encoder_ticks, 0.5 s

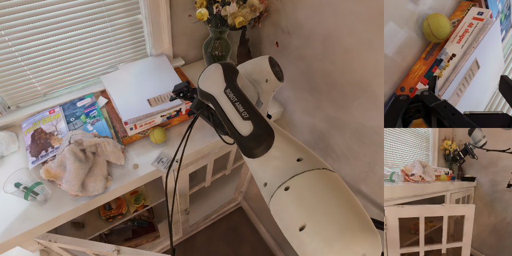R joints -39 28 6 -76 45 126 2, 733 -357 566, 68 28 -68, 55 43 72, 80. Camera 307 4 1153, 45 -43 -78, -69 -72 1
1600,2365,2116,1179,2558,3484,2071,80

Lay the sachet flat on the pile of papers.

1611,2234,2138,998,2457,3508,1757,79
